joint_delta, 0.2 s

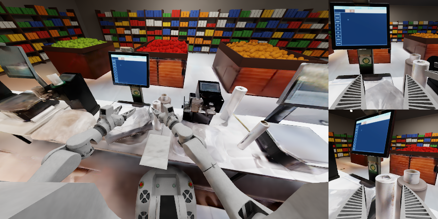R joints -79 -7 -27 -110 2 -20 -3, 467 66 299, 88 42 -20, 43 -90 0, 84. L joints 105 35 -11 -127 -35 16 -1, 416 270 329, 94 -23 -24, -24 -97 0, 95. Base. Camera -98 26 775, 75 -1 -66, 0 -100 1

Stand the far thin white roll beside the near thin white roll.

R490495502474500485500502 L500500500500500500500501 B500500500
